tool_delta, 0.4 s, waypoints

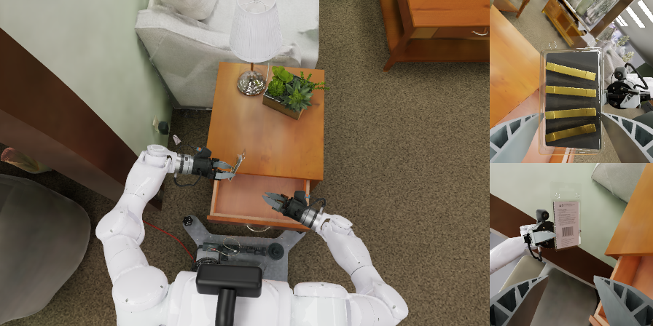R 80 1166 281, -87 9 48, 33 84 44, 46. L -61 1155 375, 95 31 -5, 19 -68 -70, 60. Camera 1341, 0 94 34, 100 0 0

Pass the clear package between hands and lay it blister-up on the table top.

R403545435459493479454 L506431489521469533460
